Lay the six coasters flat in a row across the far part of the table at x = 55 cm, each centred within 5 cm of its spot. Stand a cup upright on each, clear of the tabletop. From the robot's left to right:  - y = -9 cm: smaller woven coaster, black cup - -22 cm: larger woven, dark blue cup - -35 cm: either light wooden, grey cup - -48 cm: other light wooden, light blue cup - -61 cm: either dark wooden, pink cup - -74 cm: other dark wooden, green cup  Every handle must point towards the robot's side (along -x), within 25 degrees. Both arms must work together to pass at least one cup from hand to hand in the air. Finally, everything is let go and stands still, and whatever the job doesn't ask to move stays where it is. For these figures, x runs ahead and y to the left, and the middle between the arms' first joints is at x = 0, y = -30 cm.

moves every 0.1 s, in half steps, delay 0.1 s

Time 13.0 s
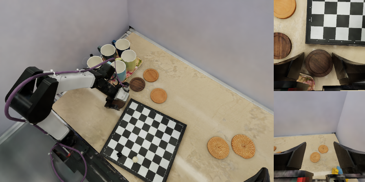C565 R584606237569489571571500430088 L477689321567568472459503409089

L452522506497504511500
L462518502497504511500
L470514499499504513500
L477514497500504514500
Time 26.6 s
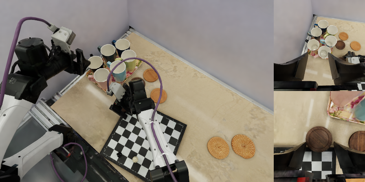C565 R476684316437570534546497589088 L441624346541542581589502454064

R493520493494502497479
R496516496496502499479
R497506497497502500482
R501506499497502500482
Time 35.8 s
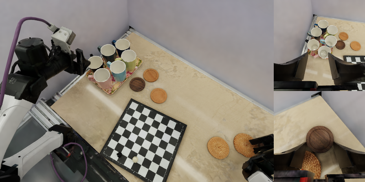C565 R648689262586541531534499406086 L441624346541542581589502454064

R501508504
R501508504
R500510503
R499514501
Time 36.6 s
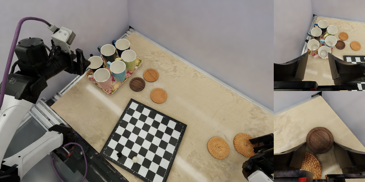C565 R649689262586541531534499406087 L441624346541542581589502454064

R408400469500494503500
R398392479504490499500
R399402491506488497500
R399432491504486499500
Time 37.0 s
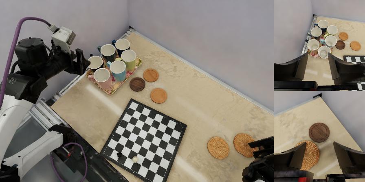C565 R637674258585540534538499407087 L441624346541542581589502454064

R422472488499490504500
R419484485497490503500
R415478487499488501500
R397472486500484500500
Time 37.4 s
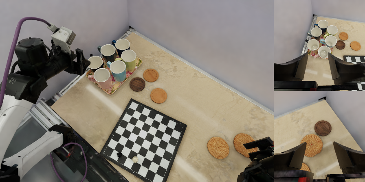C565 R626672257583541538542499409087 L441624346541542581589502454064

R421468490503486497500
R422468491504486496500
R418482490504486496500
R398490487501482496500
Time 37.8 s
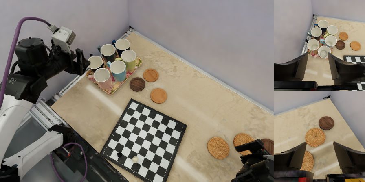C565 R615668255580540544548499412087 L441624346541542581589502454064

R421482492504484496500
R426482495507486493500
R426490492507486490500
R404508490506482491500
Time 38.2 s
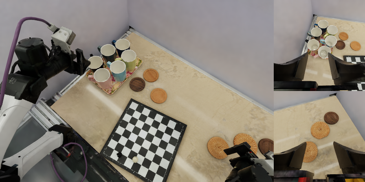C565 R603667255577539551555500417087 L441624346541542581589502454064

R426502492506486491500
R436502497510488490500
R441510498511488489500
R436522497510486490500
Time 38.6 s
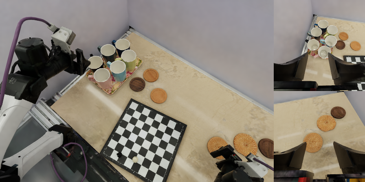C565 R591671254573537557562499422087 L441624346541542581589502454064

R442526499510488490500
R459518505511492489500
R472524506510494490500
R476530502507494493500
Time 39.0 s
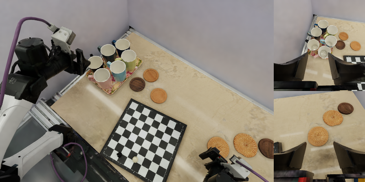C565 R583677255570534563567500426087 L441624346541542581589502454064

R486528500507496493500
R492524503507498493500
R494524506507498493500
R499520504506498494500
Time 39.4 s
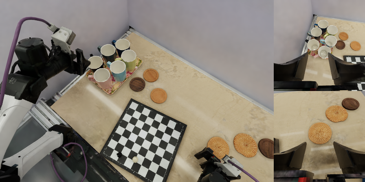C565 R582684256569534564568500427087 L441624346541542581589502454064

R499516501506498494500
R497504500506498494500
R497502497506498494500
R497504497
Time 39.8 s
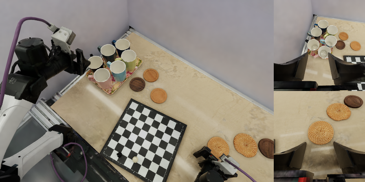C565 R583687257569532565568500427087 L441624346541542581589502454064

R497510494
R497516494
R497514494
R497506494
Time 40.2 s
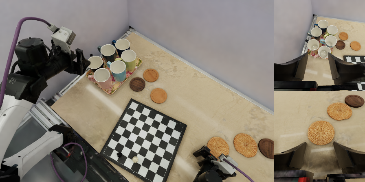C565 R583689257569531565568500427087 L441624346541542581589502454064

R497500494
R497500492
R496502490
R496502490
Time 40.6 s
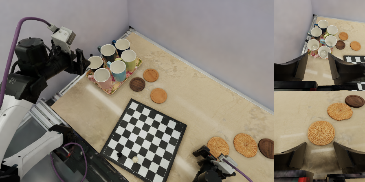C565 R583689258570530565568500427087 L441624346541542581589502454064

R494502492
R496504493
R497502497
hold
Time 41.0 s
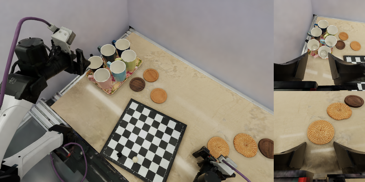C565 R583689257570530565568500427087 L441624346541542581589502454064

hold
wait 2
R501508496499502501500
R504516493
R507522496
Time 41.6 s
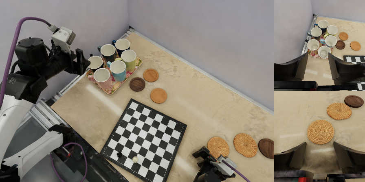C565 R583689257570529566569500427087 L441624346541542581589502454064

R508528500
R511528503
R513530507493502504500
R517528514490502507500
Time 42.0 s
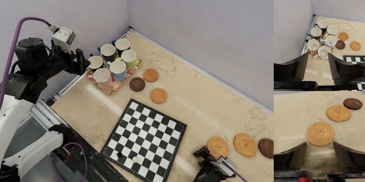C565 R585689258571525566568500427087 L441624346541542581589502454064

R520524517490500507500
R517524522489496509500
R514524528490492507500
R510524538490486507500
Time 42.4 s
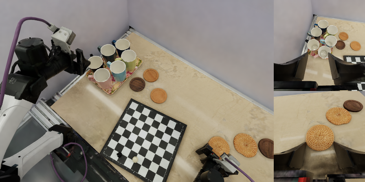C565 R588689261571525566568500427087 L441624346541542581589502454064

R506524545490480507500
R503524551490476507500
R502524555489474506500
R498524562489470506500
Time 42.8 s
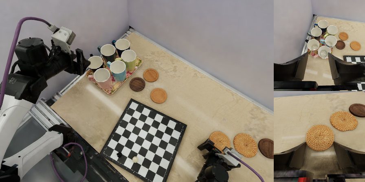C565 R591689268565525571574500433087 L441624346541542581589502454064

R495524568489466506500
R491526572489462506500
R488524575490460504500
R481526582490456504500
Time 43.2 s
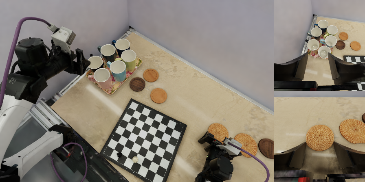C565 R592689278554525580583500444087 L441624346541542581589502454064

R476526585487452504500
R467526591487448504500
R461526591487444504500
R465528564487456504500
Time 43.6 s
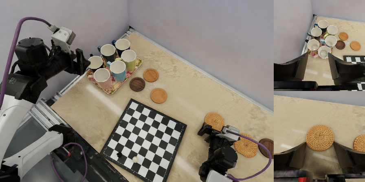C565 R591689292536524590593499463087 L441624346541542581589502454064

R460528561486456506500
R454528564486454506500
R460528553486462506500
R450528560487458504500
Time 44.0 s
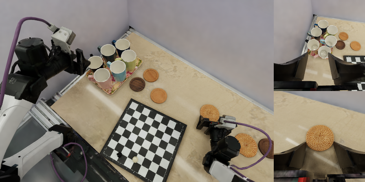C565 R588689303519524595598498481087 L441624346541542581589502454064

R440530562486454506500
R443530556487458504500
R433530560486454506500
R426530559486452506500
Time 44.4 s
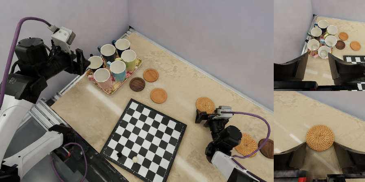C565 R585689311503524597600496498087 L441624346541542581589502454064

R434530550486460506500
R427532555486456506500
R423532556485454507500
R435532543485462507500
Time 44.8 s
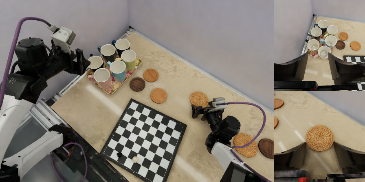C565 R579688322486525596599495516088 L441624346541542581589502454064

R434532539485464507500
R434534530483464506500
R438532532485466507500
R441534526485470507500
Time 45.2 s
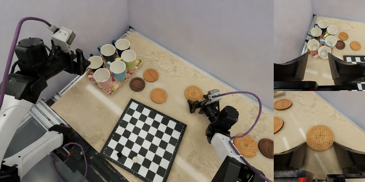C565 R574688329472525593595494530088 L441624346541542581589502454064

R448534508485478507500
R458534498485486507500
R470514482485490507500
R477494469485492507500
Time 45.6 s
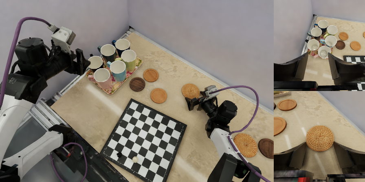C565 R572688331467525591593494535088 L441624346541542581589502454064

R483474458485492507500
R488456446483492509500
R492456456487494507500
R494454472493494504500
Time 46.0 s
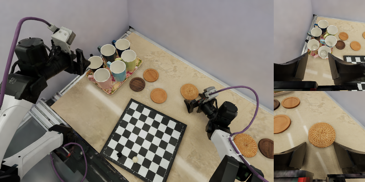C565 R570688326464530588593499538088 L441624346541542581589502454064

R496456487
R491458492
R491456494
R493454496
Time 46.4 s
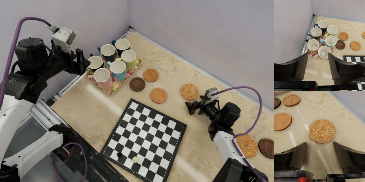C565 R571688325464532588593500538088 L441624346541542581589502454064

R493456499
R494464500
R497484500
hold
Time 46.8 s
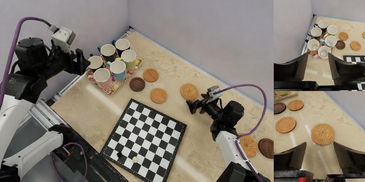C565 R570681325462530588592499540088 L441624346541542581589502454064

R500512497
R500512500
R500510500
R500510500
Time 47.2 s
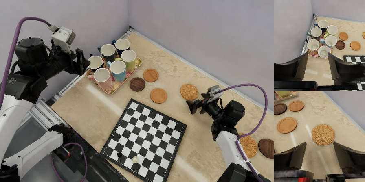C565 R570681325462530588592500540088 L441624346541542581589502454064

R503510500
R503510500
R503510500
R500510500
R500510500
R500510500
R500508500
R500508500
R500508500
R503508500
R503508500
R500482500 L527510498499502501500
R500454500 L557522497496504501500
R500444500 L561526498
R513420487500502500500 L568534502496500501500
R525390477504504499500 L564538509496494501500
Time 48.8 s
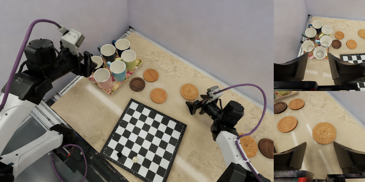C565 R569684323461533586592504540088 L450626344546544578586502449064

R535362470507506496500 L574538510497496500500
R531370477511504494500 L554528511
R533390460508506494500 L551528514499494499500
R530420446504504496500 L557526513501494499500
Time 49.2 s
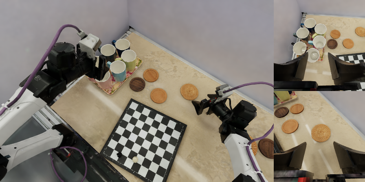C565 R576670320466531589594500535088 L460631344547546575585502447064

R536438429499506499500 L579532510500498500500
R522440446 L559528508
R532438442503504497500 L554528511501496499510
R533444437504504496500 L557524513503496497510
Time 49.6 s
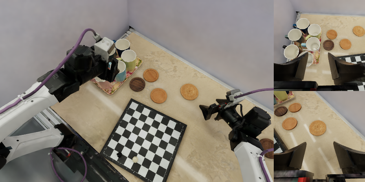C565 R583667312471534590595501530088 L471636344548548573583502444066

R537454425503504497500 L576532510503500497508
R521454445 L561532506
R529458445506502497500 L558532509503500497507
R529464442504502496500 L560526511506500494507
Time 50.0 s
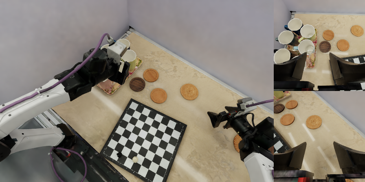C565 R591667302476535590597502525088 L481641344551550571581502441075

R533472429503504497500 L576536510506502494505
R522466446504500496500 L559534505
R530468443506502494500 L557538508503502497507
R529470442506502494500 L557536511506502494508
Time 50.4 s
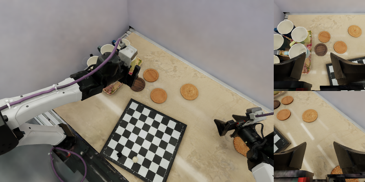C565 R598669293480537591598502520088 L490647344554549569578502438082

R530480432504504496500 L569546515506504494506
R519474449506500497500 L557542508504504496500
R526474447506502497500 L550544512504506496500
R528476446506502494500 L548542519507506493500
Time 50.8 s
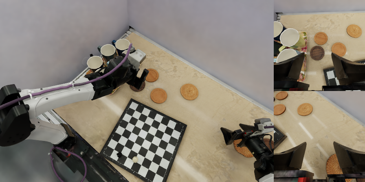C565 R604672284485538591599502515088 L498655346556549567576502435087

R532482436504502496500 L557556522507510493500
R519478452504500496500 L545552514504510496500
R526476447504502496500 L537554517506512494500
R525480446504502496500 L531548522508514491500
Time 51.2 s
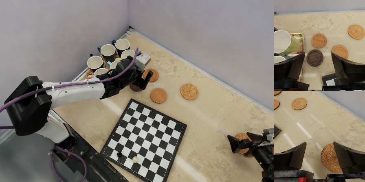C565 R611675275490539592599501510088 L504664349558548565574501433087

R529486436504502499500 L530558532508514491500
R518482453 L521552524506512494500
R526484447504500499500 L513546524507510496500
R525490446503500500500 L513532521508510494500
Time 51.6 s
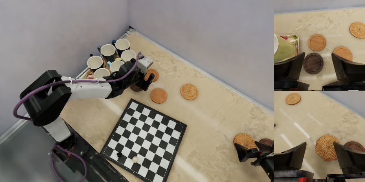C565 R618676266495539592600500505088 L507673353562547563571500429087

R526496442503500500500 L513532524510510493500
R518496453501500501500 L507534518506508497500
R519498457501500501500 L506538514503506497500
R512500467501498501500 L507536510504506496500
